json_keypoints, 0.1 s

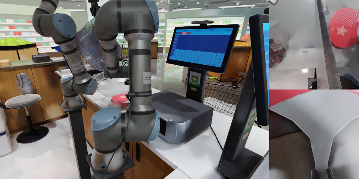R 362 24 29, 1 0 -100, 98 -19 1, 14. L 254 343 607, 11 2 -99, 3 -100 -2, 24. Camera -193 -830 522, 51 79 -35, 84 -55 -1
{"right": {"points": [361.5, 24.6, 149.2, 345.3, 27.5, 29.1, 379.0, 21.0, 29.3]}, "left": {"points": [240.8, 340.5, 726.2, 254.3, 321.3, 606.5, 252.8, 365.1, 607.3]}}

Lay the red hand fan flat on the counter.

{"right": {"points": [361.5, 24.2, 148.3, 352.3, 26.0, 28.3, 372.0, 22.2, 28.4]}, "left": {"points": [240.9, 340.5, 726.2, 253.9, 333.0, 606.7, 253.2, 353.3, 607.1]}}
